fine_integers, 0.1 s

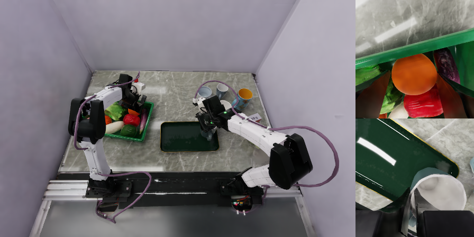R 279 -140 105, 42 30 -85, 56 -83 -2, 9. L 437 236 46, 37 -17 -91, -44 -90 -1, 88. Camera -124 9 863, 51 -3 -86, -2 -100 2
27923,-14003,10544,-27442,-8229,-7595,885,43734,23643,4639,29118,-6694,6315,8774

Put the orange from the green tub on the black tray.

27843,-14032,10082,-27330,-8372,-7333,0,43434,23474,4210,29115,-6735,6133,8779
